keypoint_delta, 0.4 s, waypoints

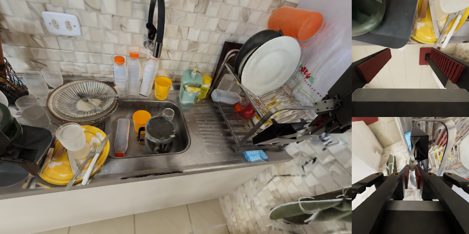R 474 268 278, 46 86 23, 5 -28 96, 14. L -313 457 153, 1 100 0, 98 -1 18, 86. Camera 721, 15 73 67, 98 -21 0

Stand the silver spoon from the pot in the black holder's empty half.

R500503501501505482502496516 L500500500500500500500500500
